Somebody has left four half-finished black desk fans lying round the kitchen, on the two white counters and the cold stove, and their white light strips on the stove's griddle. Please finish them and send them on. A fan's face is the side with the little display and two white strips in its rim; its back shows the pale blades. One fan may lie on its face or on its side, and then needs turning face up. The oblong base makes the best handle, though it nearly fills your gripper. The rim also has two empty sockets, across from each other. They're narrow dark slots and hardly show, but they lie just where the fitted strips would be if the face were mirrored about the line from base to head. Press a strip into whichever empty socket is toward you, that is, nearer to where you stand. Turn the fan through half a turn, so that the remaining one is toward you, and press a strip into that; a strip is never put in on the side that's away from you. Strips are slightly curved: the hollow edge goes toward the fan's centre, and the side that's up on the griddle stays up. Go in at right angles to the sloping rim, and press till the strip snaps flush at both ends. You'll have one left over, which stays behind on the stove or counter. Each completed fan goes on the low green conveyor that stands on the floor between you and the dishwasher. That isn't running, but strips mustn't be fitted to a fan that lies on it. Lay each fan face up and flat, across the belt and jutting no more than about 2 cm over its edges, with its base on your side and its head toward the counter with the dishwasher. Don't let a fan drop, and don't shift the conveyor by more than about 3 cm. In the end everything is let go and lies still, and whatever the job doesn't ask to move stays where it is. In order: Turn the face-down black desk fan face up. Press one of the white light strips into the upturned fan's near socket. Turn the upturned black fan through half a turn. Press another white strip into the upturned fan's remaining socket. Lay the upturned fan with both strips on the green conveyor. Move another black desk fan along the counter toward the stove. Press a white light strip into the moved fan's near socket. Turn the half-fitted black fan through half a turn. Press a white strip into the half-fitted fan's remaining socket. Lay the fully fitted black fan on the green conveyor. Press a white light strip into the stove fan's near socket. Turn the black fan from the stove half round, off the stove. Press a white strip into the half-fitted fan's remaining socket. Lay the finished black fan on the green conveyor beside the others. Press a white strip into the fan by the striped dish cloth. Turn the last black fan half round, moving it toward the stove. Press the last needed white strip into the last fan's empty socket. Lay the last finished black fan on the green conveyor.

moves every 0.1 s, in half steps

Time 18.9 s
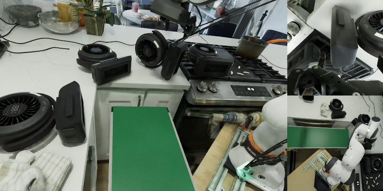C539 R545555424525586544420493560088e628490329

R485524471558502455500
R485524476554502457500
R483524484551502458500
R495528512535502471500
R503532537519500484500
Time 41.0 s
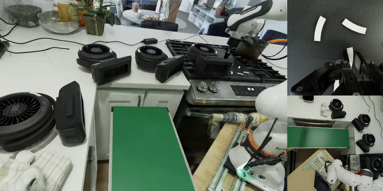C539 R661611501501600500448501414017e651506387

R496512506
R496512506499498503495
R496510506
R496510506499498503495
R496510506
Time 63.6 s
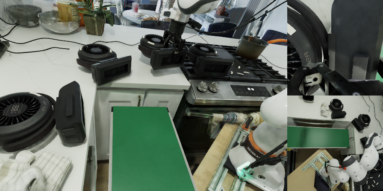C539 R549585446498600501542502409077e626492357

R472372519495614496490
R470384524495616496490
R465392529495616496490
R450420539495616496490
R439442547494616496490
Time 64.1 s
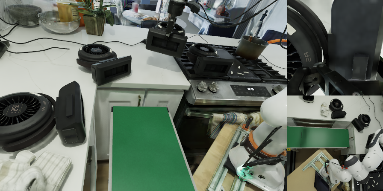C539 R542569453498600502469501405077e624495363

R427464555494616496490
R421478561494614496490
R421482565493616495490
R421482565493616495490
R431494558495616494490
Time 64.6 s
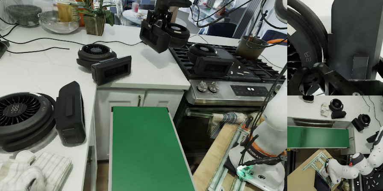C539 R527568466497600501413498451077e615505380

R441506548495616494490
R462534526495616494490
R479556508494616492490e450534508
R495572496495614491490e466514490
R498576487496614493490
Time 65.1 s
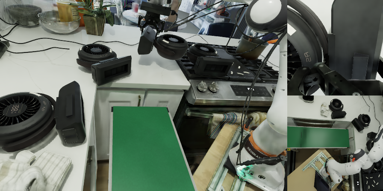C539 R520581474498600500403498523077e606516388

R499576480497604495490
R505576475497594495490
R509560473497562495490
R512546471497534495490
R512518471496516497490
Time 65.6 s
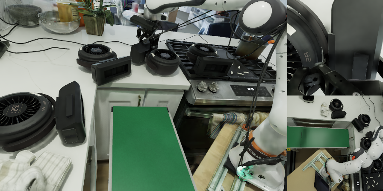C539 R518598475499600501423498564077e603518388

R514494470496508497490
R514480470496504497490
R511476469
R510478468
R510476468
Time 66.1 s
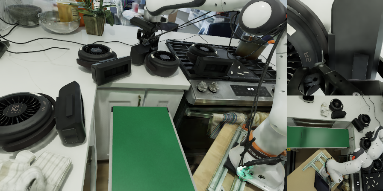C539 R518599475498600501424498565077e603518388

R511478469
R512480476
R513486482
R512494489
R507500496
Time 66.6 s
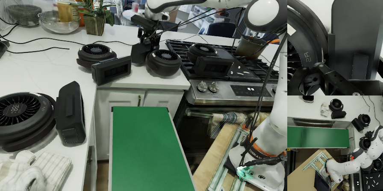C539 R520596471499600500425499566077e604515385

R503504501
R497506504
R496504505
R494504505
R494502505
R492510506
R490518507
R491516509
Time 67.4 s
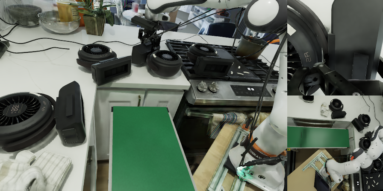C539 R521597470501600499425501566077e604515385

R489518510
R489518510
R489516510
R488518511
R488520511
R488524511
R488524511
R488524511
R488524511
R488524511
R488524511
R488524511
R488524511
R488524511
